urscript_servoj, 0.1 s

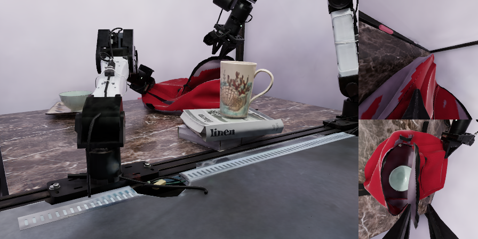R joints 39 103 99 -55 10 -73, 382 -157 209, 50 17 -85, 82 24 53, 31. L joints -27 159 138 -4 32 -57, 598 0 84, 45 -82 -37, -12 -46 88, 0. Camera -552 563 269, 83 -49 -25, -51 -86 -1
servoj([0.6839, 1.7916, 1.7207, -0.9579, 0.1660, -1.2817]) # right
rq_move(170) # right
servoj([-0.4751, 2.7786, 2.4124, -0.0748, 0.5523, -0.9933]) # left
rq_move(255) # left

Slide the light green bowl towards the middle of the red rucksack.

servoj([0.6774, 1.8112, 1.6947, -0.9229, 0.1595, -1.3059]) # right
rq_move(171) # right
servoj([-0.4799, 2.7864, 2.4193, -0.0959, 0.5424, -0.9858]) # left
